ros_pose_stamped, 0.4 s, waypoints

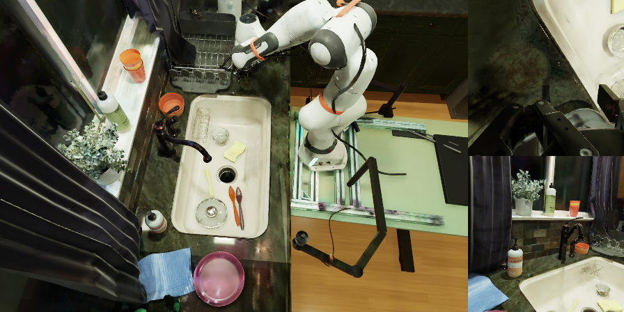R 375 -287 101, 6 -2 -100, 50 87 2, 53. Camera 261 698 1221, 7 -45 -89, -99 -14 -1
pose: {position: {x: 0.3746, y: -0.2866, z: 0.1008}, orientation: {x: 0.260, y: 0.965, z: -0.001, w: 0.033}}
gripper: {position: 0.0533}

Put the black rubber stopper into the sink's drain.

pose: {position: {x: 0.3983, y: -0.4414, z: 0.1627}, orientation: {x: 0.104, y: 0.994, z: 0.006, w: 0.028}}
gripper: {position: 0.0575}
